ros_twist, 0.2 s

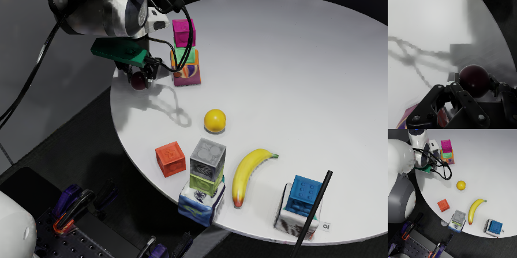R 553 221 48, -2 0 -100, -23 97 1, 51. Camera 17 -341 754, 53 37 -77, 58 -82 0

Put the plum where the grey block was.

twist: {linear: {x: -0.023, y: -0.039, z: -0.025}, angular: {x: 0.00, y: 0.00, z: 0.00}}
gripper: {position: 0.010}
